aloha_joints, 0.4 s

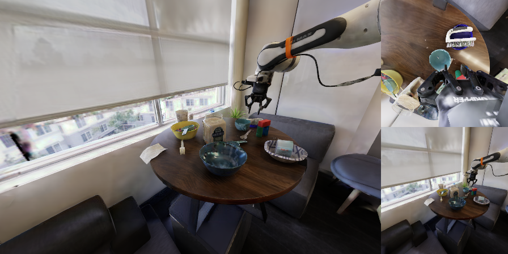R joints -12 20 -10 -87 11 110 -141, 648 -216 117, 12 8 -99, -88 -45 -14, 47. Camera 372 550 348, 69 -62 -38, -69 -72 -7
[-0.212, 0.342, -0.174, -1.518, 0.185, 1.927, -2.457, 0.53]

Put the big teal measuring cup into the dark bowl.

[-0.208, 0.388, -0.159, -1.618, 0.198, 2.090, -2.468, 0.52]
